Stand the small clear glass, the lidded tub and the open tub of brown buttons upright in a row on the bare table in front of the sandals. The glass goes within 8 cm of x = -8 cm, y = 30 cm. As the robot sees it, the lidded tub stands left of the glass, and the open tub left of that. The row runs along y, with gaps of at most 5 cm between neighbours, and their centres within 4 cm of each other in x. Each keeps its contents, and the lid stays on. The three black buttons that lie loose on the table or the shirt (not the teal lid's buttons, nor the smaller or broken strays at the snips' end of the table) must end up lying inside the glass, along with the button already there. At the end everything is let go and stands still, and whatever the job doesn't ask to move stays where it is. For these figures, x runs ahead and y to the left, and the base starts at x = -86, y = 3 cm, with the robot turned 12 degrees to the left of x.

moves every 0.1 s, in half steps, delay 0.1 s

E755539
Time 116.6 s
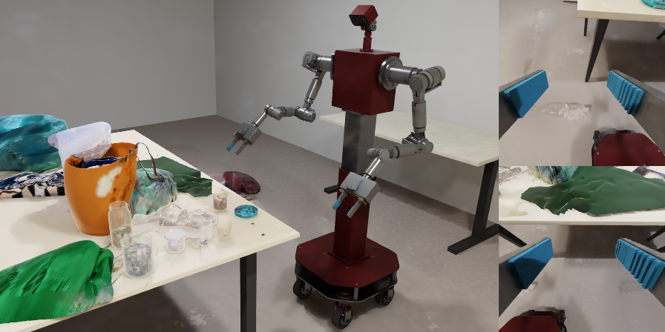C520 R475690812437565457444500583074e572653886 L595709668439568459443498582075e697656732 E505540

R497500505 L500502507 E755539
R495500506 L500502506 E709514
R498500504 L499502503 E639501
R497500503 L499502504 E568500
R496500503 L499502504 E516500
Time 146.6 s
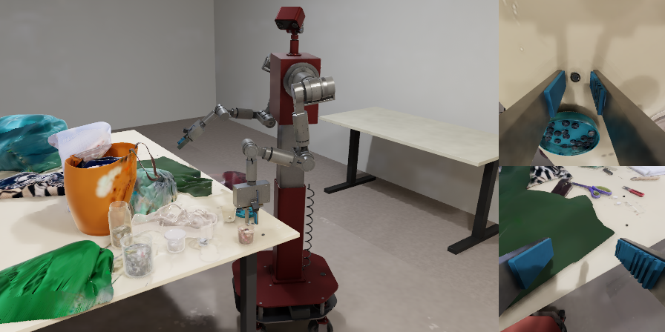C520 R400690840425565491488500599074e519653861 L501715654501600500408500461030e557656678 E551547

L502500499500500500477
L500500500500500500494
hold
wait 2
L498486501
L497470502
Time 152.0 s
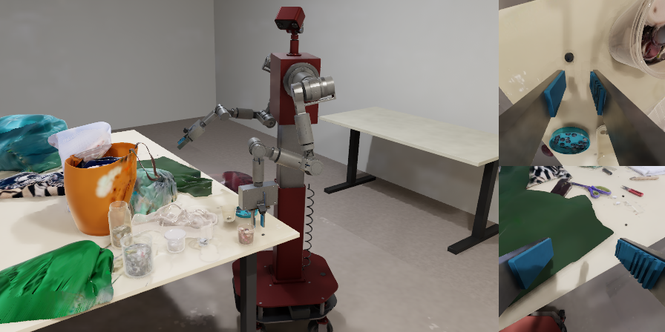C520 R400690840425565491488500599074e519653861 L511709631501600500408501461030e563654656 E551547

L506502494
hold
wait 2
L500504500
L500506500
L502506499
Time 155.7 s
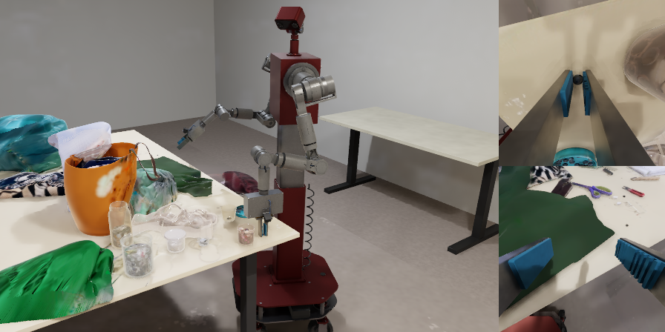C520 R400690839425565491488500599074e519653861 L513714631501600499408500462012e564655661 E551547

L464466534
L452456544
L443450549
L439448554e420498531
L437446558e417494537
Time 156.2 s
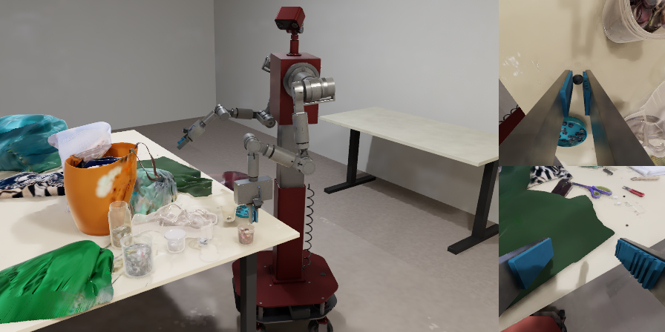C520 R400690839425565491488500599074e519653861 L500702643501600499408500462012e551655665 E551547

L435446559
L437446558
L438446555
L438448555
L437446558
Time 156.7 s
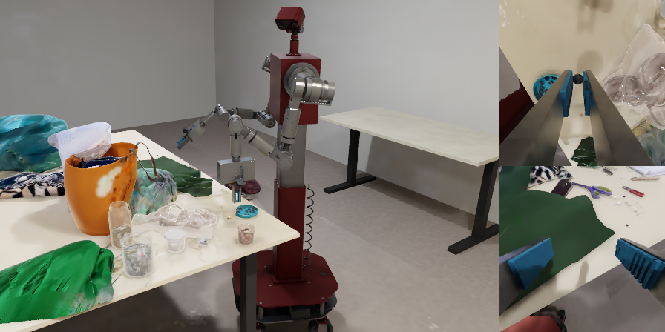C520 R400690839425565491488500599074e519653861 L485689657500600499408500462012e533652672 E551547

L464470534
L491494508
hold
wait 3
L500510500
L500520500
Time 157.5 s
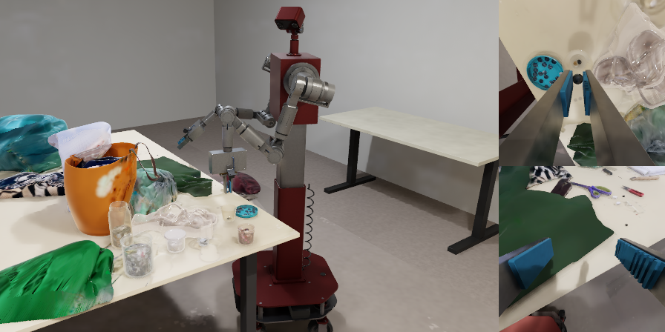C520 R400690840425565491488500599074e519653861 L477684664499600499407499462012e525648676 E551547

L500524500
L500524500
L501524502
L501526502e516508483
L500526500e513506480
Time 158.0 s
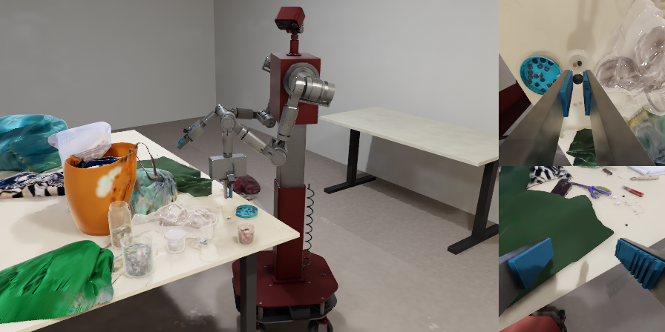C520 R400690840425565491488500599074e519653861 L477690664499600499408499462012e528650676 E551547

L502524499
L500524500
L500524500
L500524500
L500524500
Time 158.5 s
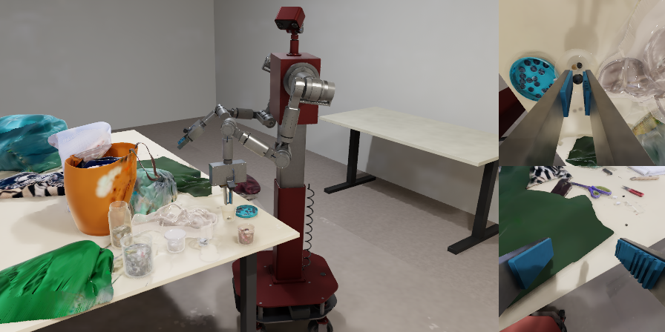C520 R400690840425565491488500599074e519653861 L477698664499600499407499462012e533652673 E551547

L500524500e511504484
L500524500e510504482
L502524499
L500524500
L500520500
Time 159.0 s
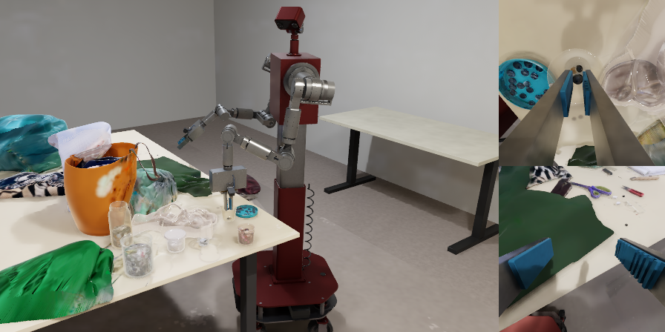C520 R400690840425565491488500599074e519653861 L477703663499600499407499462012e535652671 E551547

L500514500
L500508500502498499514
L500506500502498499506
L500468500
L500434500
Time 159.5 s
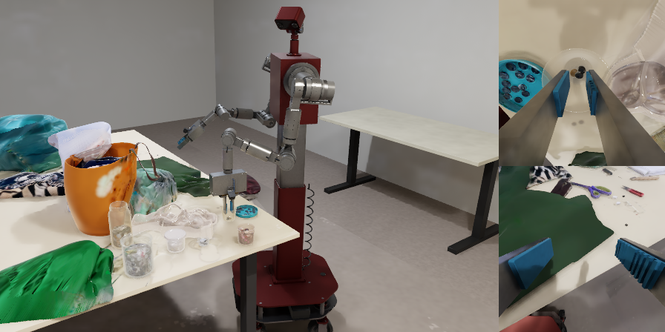C520 R400690840425565491488500599074e519653861 L479704663501600500408501461019e535652670 E551547

L487438480493514507540
L476452461486528511540
L468454449484530512532
L464454442482530513516
L465454437482530513500
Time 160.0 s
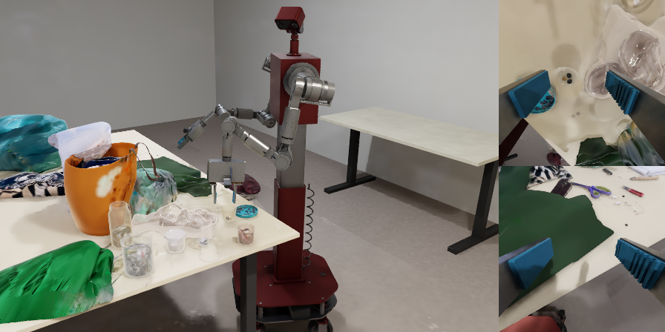C520 R400690840425565491488500599074e519653861 L473691655492599491402490480071e531650663 E551547

L465456440484530512500
L465456440484530512500
L464456438482530513500
L479476463490516506500
L496494490
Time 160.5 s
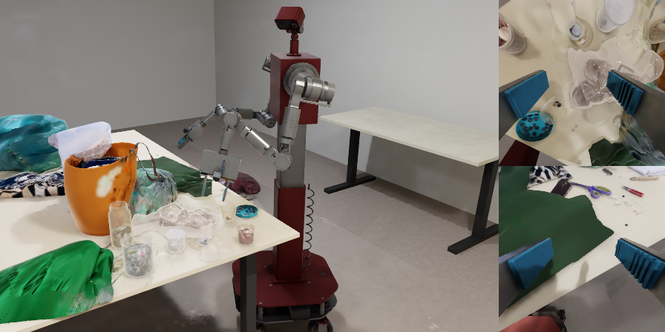C520 R400690840425565491488500599074e519653861 L464679639477595480403478510074e530646650 E551547

hold
hold
hold
L497500499e502500499
L493504493498502504500e505502497
L487508487496502505500e510502494
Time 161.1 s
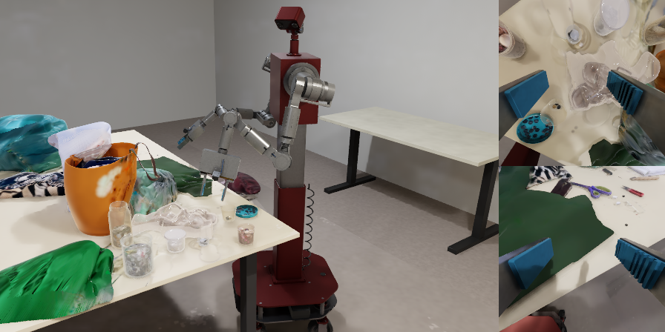C520 R400690840425565491488500599074e519653861 L462678638475595480403476511074e531646648 E551547

L482512483496504505500e511500491
L478512476494506506500e513502487
L474516469491506508500e517502485
L468518463490506511500e521502485
L466518460489510512500e522500482
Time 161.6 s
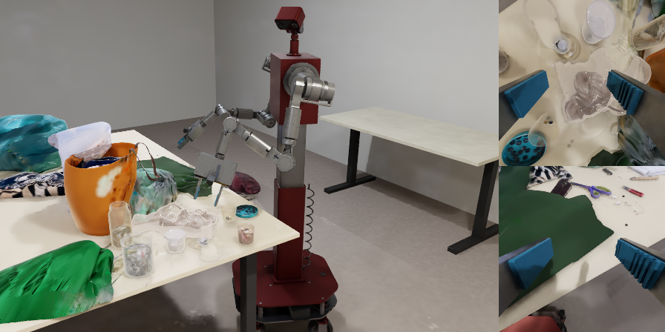C520 R400690840425565491488500599074e519653861 L456681632468592476406472517074e534646646 E551547

L464518457487512513500e525500480
L463518452484512512500e526498477
L463516448482514513500e526496477
L463516448481518512500e529496475
L463514448480520513500e529494475
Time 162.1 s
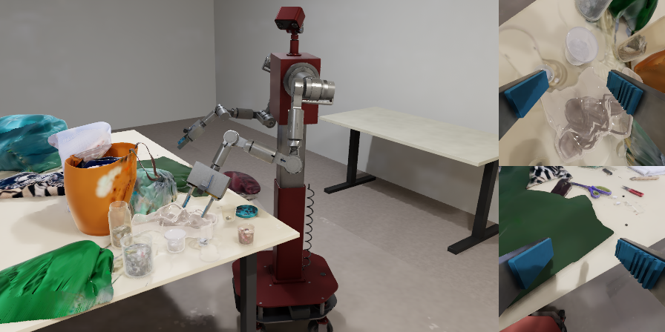C520 R400690840425565491488500599074e519653861 L446686620454583468413464534074e541646640 E551547

L466512448478522514500e531494474
L469510451477524512500e532492473
L471510454477526512500e531490474
L474508458477528512500e531488474
L478506464478530509500e528486473
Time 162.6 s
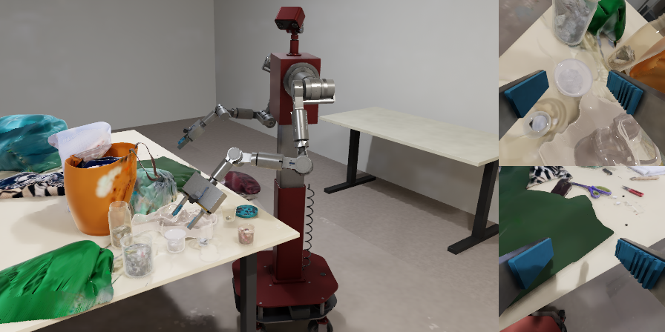C520 R400690840425565491488500599074e519653861 L437689607437569464428465560074e549643633 E551547

L482504471476530508500e526484474
L486504478476530508500e526484474
L493508485478532507500e527484476
L496506493478534507500e526484477
L501508497480534505500e522482479
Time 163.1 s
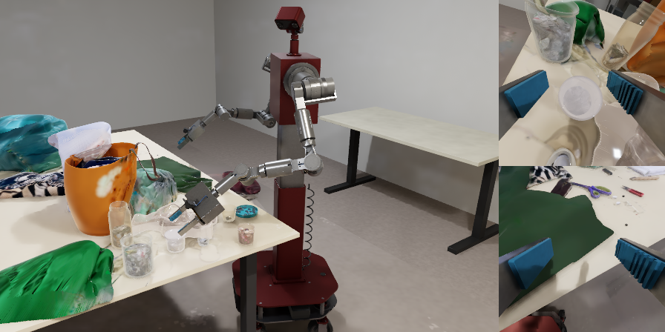C520 R400690840425565491488500599074e519653861 L433690600421555473455478587074e557638626 E551547

L506508501482532504500e521482480
L509508506483532503500e518482479
L514510510485532502500e516482481
L515508512487528501500e514484484
L517510513488526500500e512484485
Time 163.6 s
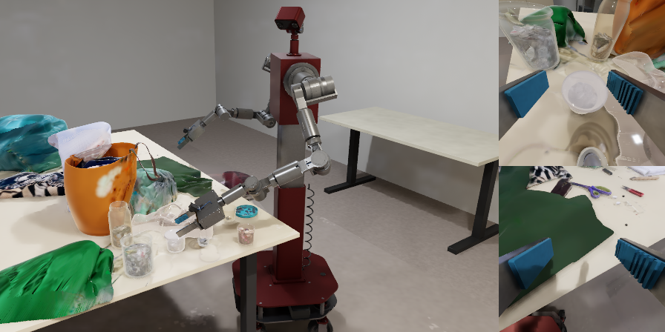C520 R400690840425565491488500599074e519653861 L436692602414550489483492598074e562634620 E551547

L517508513491524501500e511486488
L517506513493522500500e510486489
L516506511493518500500e508488490
L515506509496514500500e507492493
L511504507498508501500e504494495
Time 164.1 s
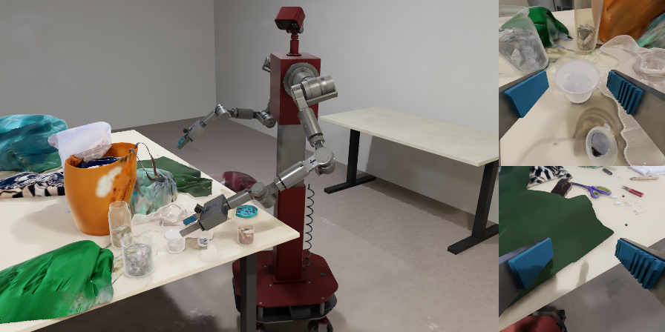C520 R400690840425565491488500599074e519653861 L440694605413549501501500600074e564631618 E551547

L507502503497506499500e502496496
Le499498498
hold
hold
hold
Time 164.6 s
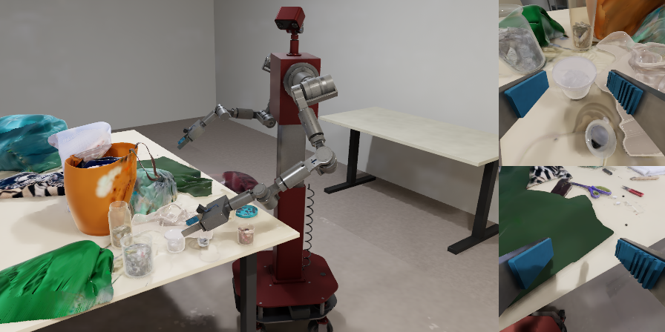C520 R400690840425565491488500599074e519653861 L441695606413550504505501600074e565630617 E551547

hold
L495510496
L492520495501498502500
L490522495
L490522495
L487522498
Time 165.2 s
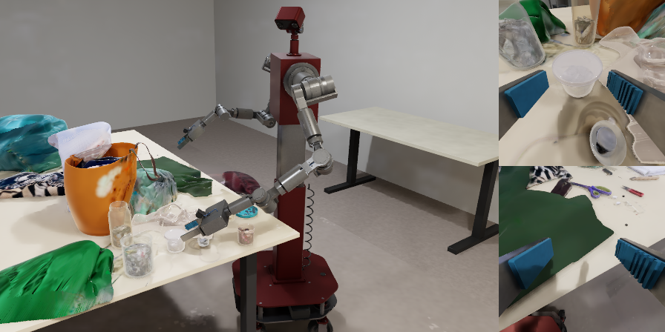C520 R400690840425565491488500599074e519653861 L440700604413550503504501600074e562633620 E551547

L487520501
L486522500
L484520501
L484518501
L482516502
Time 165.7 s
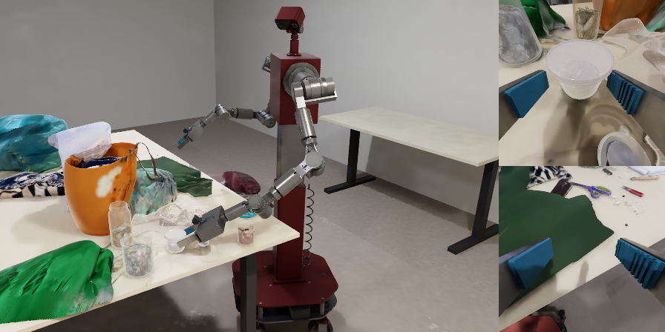C520 R400690840425565491488500599074e519653861 L436705604413550503504501600074e555637623 E551547

L482516502
L480516503
L479516501
L479514501
L482508502
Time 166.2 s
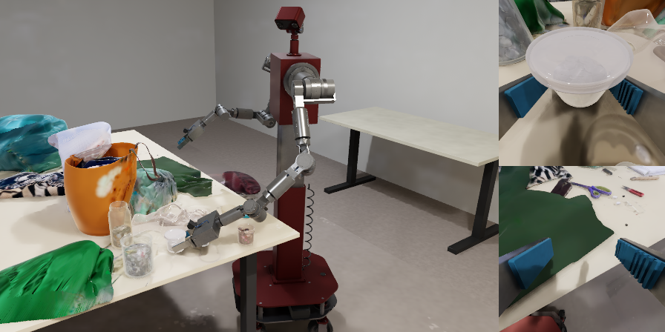C520 R400690840425565491488500599074e519653861 L432710604413550503504501600074e549638626 E551547

L487504501
L493502500500500500485
L496500500500500500485
L497498499500500500492
L498496501500500500493
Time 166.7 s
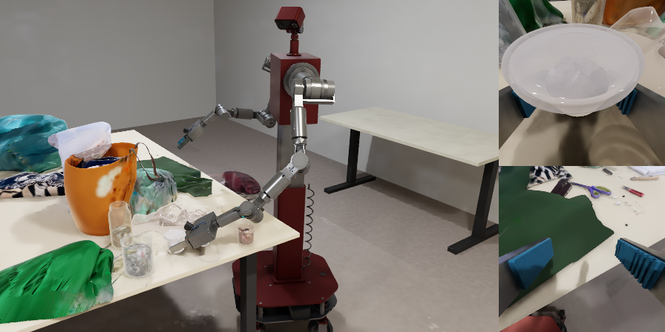C520 R400690840425565491488500599074e519653861 L430711604413550503504501600066e546639627 E551547

L508488502500500500493
L520482502
L538474504500484500490
L550464511500468500490
L561456523499462498504
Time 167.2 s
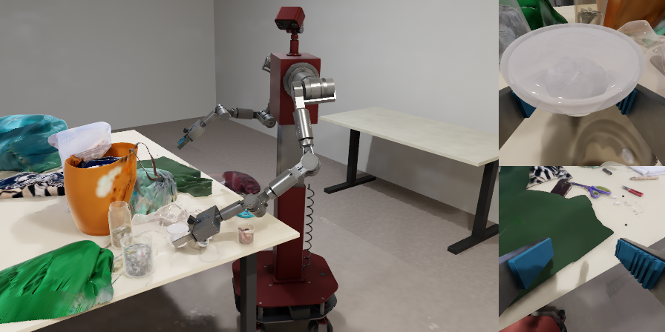C520 R400690840425565491488500599074e519653861 L434704606413549496496501600066e556640628 E551547

L571456531499462498500
L569452535500462500490
L573460534502462499504
L541476524502478499500
L512500504502494499500
